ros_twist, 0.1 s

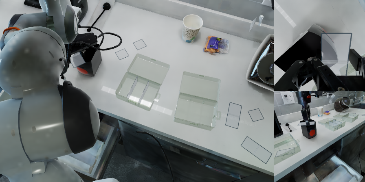R 546 146 132, 0 0 -100, -58 81 0, 50. Camera -1 -151 962, 45 4 -89, 9 -100 0

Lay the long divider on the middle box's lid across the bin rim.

twist: {linear: {x: 0.000, y: 0.000, z: 0.000}, angular: {x: 0.00, y: 0.00, z: 0.00}}
gripper: {position: 0.063}
